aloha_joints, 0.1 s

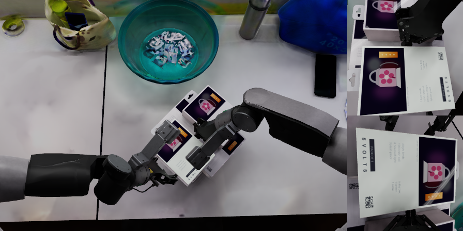R joints 105 49 -121 -107 19 -1 48, 381 -86 134, 5 40 -92, 68 66 32, 0. L joints -103 42 121 -133 -130 23 39, 286 15 131, 20 -39 -90, -70 -70 15, 70. Camera 147 -9 1021, 32 -1 -95, -2 -100 0
[-1.805, 0.731, 2.111, -2.323, -2.261, 0.397, 0.674, 1.00, 1.837, 0.856, -2.119, -1.874, 0.338, -0.010, 0.841, 0.00]

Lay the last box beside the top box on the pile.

[-1.807, 0.731, 2.108, -2.320, -2.263, 0.399, 0.674, 1.00, 1.866, 0.869, -2.105, -1.874, 0.357, -0.016, 0.868, 0.00]
